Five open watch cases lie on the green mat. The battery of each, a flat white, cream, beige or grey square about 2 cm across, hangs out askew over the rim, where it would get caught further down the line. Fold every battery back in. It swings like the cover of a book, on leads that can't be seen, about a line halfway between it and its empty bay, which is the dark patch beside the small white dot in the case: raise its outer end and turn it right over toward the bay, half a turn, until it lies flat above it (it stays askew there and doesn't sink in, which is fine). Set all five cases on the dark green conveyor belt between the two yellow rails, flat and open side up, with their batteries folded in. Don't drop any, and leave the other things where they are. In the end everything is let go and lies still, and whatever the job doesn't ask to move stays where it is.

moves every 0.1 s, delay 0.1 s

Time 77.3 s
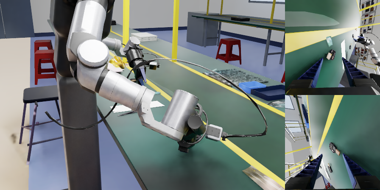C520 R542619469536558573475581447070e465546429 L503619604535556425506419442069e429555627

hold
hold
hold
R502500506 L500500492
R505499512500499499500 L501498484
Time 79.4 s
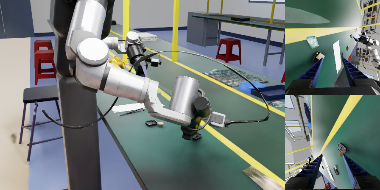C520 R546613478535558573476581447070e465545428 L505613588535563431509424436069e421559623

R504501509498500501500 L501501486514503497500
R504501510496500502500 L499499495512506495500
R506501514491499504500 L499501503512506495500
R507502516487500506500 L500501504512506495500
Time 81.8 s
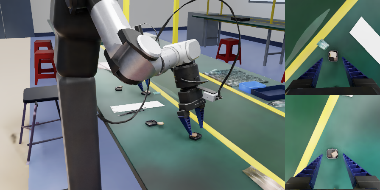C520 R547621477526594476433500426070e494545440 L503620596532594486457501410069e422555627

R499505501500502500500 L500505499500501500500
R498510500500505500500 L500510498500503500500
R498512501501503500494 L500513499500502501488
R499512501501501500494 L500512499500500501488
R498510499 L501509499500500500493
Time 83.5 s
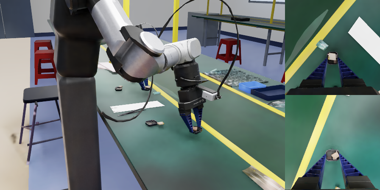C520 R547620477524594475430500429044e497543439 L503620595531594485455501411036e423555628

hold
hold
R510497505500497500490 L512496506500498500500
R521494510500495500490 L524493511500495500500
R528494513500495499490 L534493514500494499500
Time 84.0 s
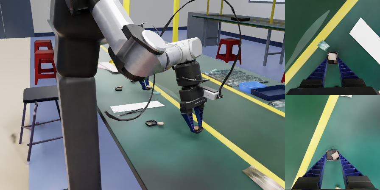C520 R551618478525594476433499426044e499542441 L507619597532594486458501409036e427555628

R528497514500496500490 L534496514500495500500
R526498513500496500490 L532497514500496500500
R527499512501496500490 L532498513500496500500
R527501513500496501490e517495518 L533500514500496500500
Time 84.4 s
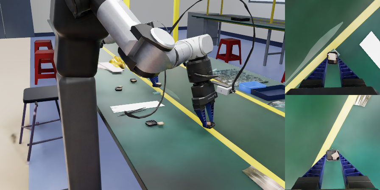C520 R562617484527594478438500422044e506541447 L520618603532594488464501407036e437554626

R529501513500497500490 L535500514500496500500
R518500508 L521500509
R516503507500498500490 L521502508500497500500
R522506511500496501490 L528505511500497500500
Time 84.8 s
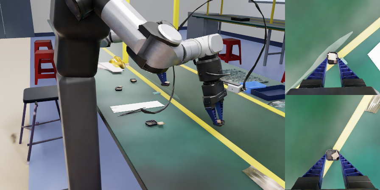C520 R571618487528594479441500419044e511540455 L530618607533594490468501405036e448552624

R528506514500496500490 L534504513500496499500
R527509512500496500490 L532507514500495500500
R525512512500495500490 L531510514500494500500
R515508506 L520507509500496500500
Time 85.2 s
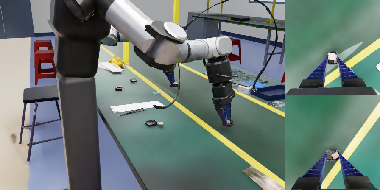C520 R582621493530594482447500415044e516539463 L544621612534594492474501403036e457549620

R509508504499497500490 L512509506500496500500
R509512504499495500490 L512512505500495500500
R505512504500497501490 L508511503500497500500
R501509500 L503508502
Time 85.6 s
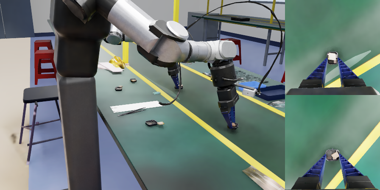C520 R586625494530594483451500413044e517539468 L549625614534594494479501402036e462547617

R500506501 L500506501
R499504501 L500504500
R499502501500499500521 L501501499500500500520
R499501501500499500521 L500500499500500500520
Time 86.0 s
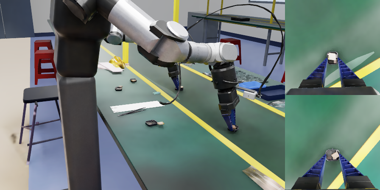C520 R586626494530594483451500413049e517539470 L548627615534594494479501402042e463547617

R499498500500500500514 L500497499500500500514
R499496499 L500495500
R499485498500500500507 L500484501500500500514
R499476499500500500507 L500474501500500500514
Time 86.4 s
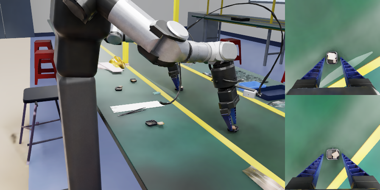C520 R586623494530594483451500413066e517539468 L548624614534594494479501402061e463547617

R500483500 L502482500500500499508
R499495501 L502494500
hold
hold
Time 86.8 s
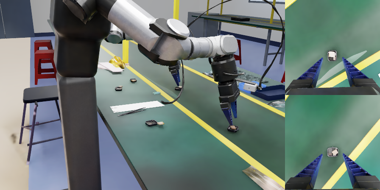C520 R586619494531594483451500413070e518537466 L549619614534594494479501402069e462546619

hold
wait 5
R488496502502494505500 L489495505504499501500
R476491503505488510500 L478491510508497501500
R471489502506486510500 L471490512510498501500
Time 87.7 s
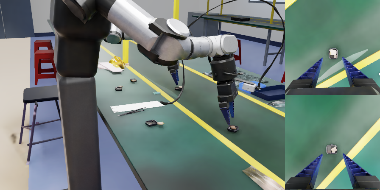C520 R581617495524596489459500409070e517537463 L544617617534594500483506402069e459547621

R470489503505487509500 L469490511509498501500
R477493503504491506500 L477493508506499501500
R478493503505491506500 L477494508506499501500
R471493502506488508500 L471493512508498501500
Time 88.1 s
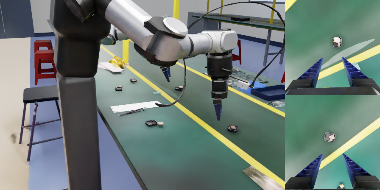C520 R569614496514599499474503404070e515535455 L534614622532594511486517402069e450549625

R478495501504491505500 L476495509506499501500
R477496502505491505500 L476496508506499501500
R469495504507487507500 L471495512508498501500
R476496501505491505500 L475497509506498501500
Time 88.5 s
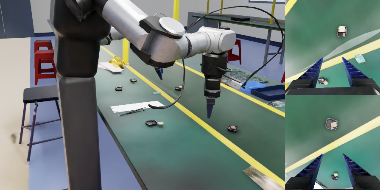C520 R558612497504600509489510401070e512535449 L522612627531593522488527404069e442550629

R476498502505491504500 L476498509506498500500
R471498503508488505500 L471498512508498500500
R477499502506491504500 L475500509506499501500
R476499502506491504500 L475500508506499501500e484494510
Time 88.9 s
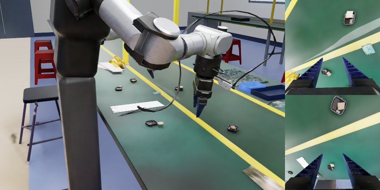C520 R548611498496598517501517402070e508535443 L512611631530590531491535407069e434550632

R469499504509488505500 L470500513508498501500e481492511
R477501501507491504500 L475501509507499502500
R479502502507491504500 L478502507507498501500
R474501504510488504500 L475502510509497500500
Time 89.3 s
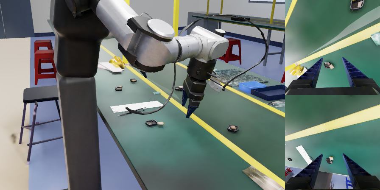C520 R537611500486595527515529406070e504536439 L503610636528586542494545411069e428549634

R472503502512486505500 L472504510509497501500
R476503502513487505500 L476504509509498501500e489498502
R480504502513488504500 L479504508510498501500e494500501
R482504502513488503500 L482504506510498501500
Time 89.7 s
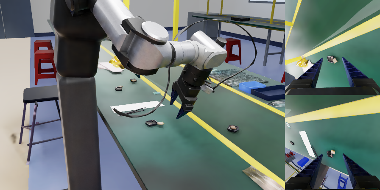C520 R526612501473588540531547418070e500537437 L493611641526579555498557418069e423549634

R490503502508494502500 L489503502505499501500
R492503501508494503500 L491503501505498501500
R490502503511491502500 L491502504508497500500
R493502501508494502500 L492503501506499501500
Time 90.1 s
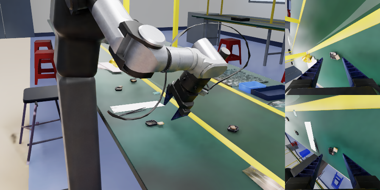C520 R522612502465580548540559430070e498539437 L489612643524573564501566425069e422550633

R494502501509494502500 L493503501506499501500
R494502502511492502500 L493502502507498500500
R495502502509494501500 L494503501506498500500
R496501502511493501500 L495502502507498500500
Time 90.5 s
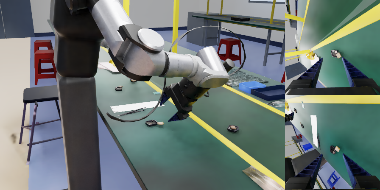C520 R519613502458573554545569443070e498542439 L486613644522567571502572431069e422553630

R495501502515490501500 L495501502509498500500e498514483
R496501502517491502500 L495501501510497500500e493521474
R497500502517492502500 L493503501510496501500
R499501502509496501500e509499509 L495503501505498501500
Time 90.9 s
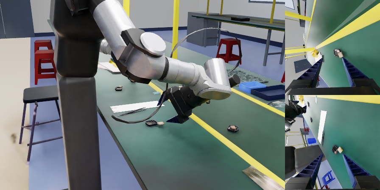C520 R516613502448558563550580468070e499544443 L485612645520556580505581442069e421558624

R501501502e505496501 L497503500
hold
hold
hold
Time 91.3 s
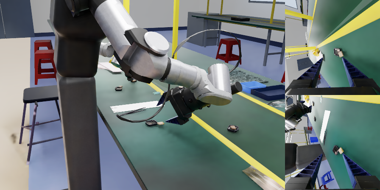C520 R517613502448556564550581469070e501544445 L484613645520556581505582443069e420560620

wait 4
R500507500 L501506499
R501513499 L502513498
R498513500 L501513500e494508486
R497509502 L501508502e491508485
R496506503 L497506504
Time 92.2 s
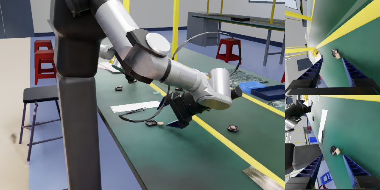C520 R517617502448557564550581469070e502545447 L485618645520556581505582442069e420562618

R495504503e501497497 L499504505
R491502505e498497493 L499501512
R487501506 L497500520e488500498
R490497505 L498495514e488503493
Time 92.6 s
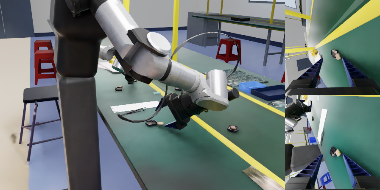C520 R514618505448557564550581469070e501544445 L485619650520556581504582443069e417562617

R495493501 L497493504
R498490500 L501490501
R497489501 L500488503
R496489502 L500488505e493503492
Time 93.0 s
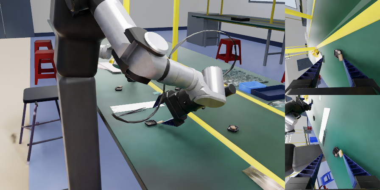C520 R512615505448557564550581469070e499543443 L484615651520556581505582442069e414562615

R495489503 L499488505e491504489
R493494503 L498492504
R492498504e498496493 L500494504
R491498504e498495493 L500496507
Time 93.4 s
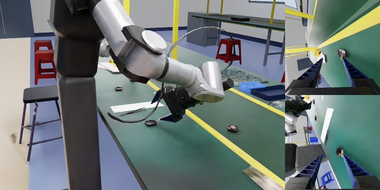C520 R510612507448556564550581470070e498542440 L484612653520556581505582442069e412563613

R490497504 L499496509e494503492
R489497506 L499496512e493503490
R487498506 L497498512
R485501507499500499500 L498500515498499499500
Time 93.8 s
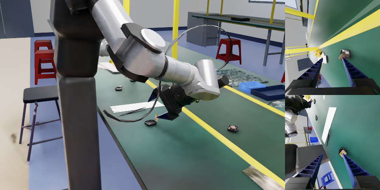C520 R507611509448556564550581469070e496541437 L483611657520556581505582442069e410563613

R484503507498500497500 L498502517497500499500
R482503509495499492500 L498502519491500499500
R481504509492499488500 L498503520486500499500e492493510
R486501507497494486500 L500498514487499497500e493495506
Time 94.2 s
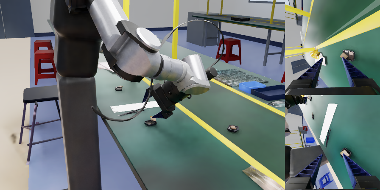C520 R501613512456567559559572463070e493539433 L483613664520566572505573432069e408561616

R493500502502489486500 L499499504489498496500
R500501498502488486500 L502499498489499496500
R500501497502488486500 L501500497489500496500
R501502496502487486500 L502500496489500496500
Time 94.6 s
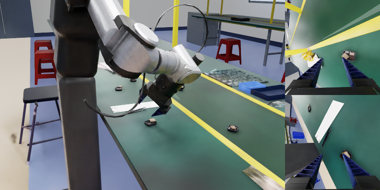C520 R501614512462575554578558476070e492536430 L483613663523577560509559420069e405559618

R501503496501487486500 L501501495489499497500
R502503495501487487500 L503501494490499496500
R501503495501486487500 L503502494490499496500
R503504494500486487500 L502504493489499497500
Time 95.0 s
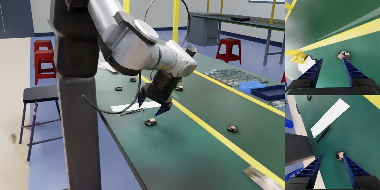C520 R503615510468582548591540493070e492534429 L484615660527584546512545411069e404558619

R502504495500486488500e497501499 L502504493489499497500
R504505495500486488500e497501499 L502504493489499497500
R503504496500486489500 L502505494489498498500
R502504496500485489500 L501505495489498498500
